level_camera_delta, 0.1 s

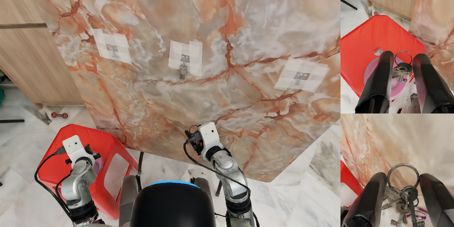R 75 645 334, -40 38 83, 89 -6 46, 34. L -311 726 308, -36 60 71, 88 -3 47, 20. Camera 934, -1 85 53, 100 1 0

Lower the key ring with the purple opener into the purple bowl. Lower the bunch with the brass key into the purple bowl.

R449545490479486495466 L486530476486492497480
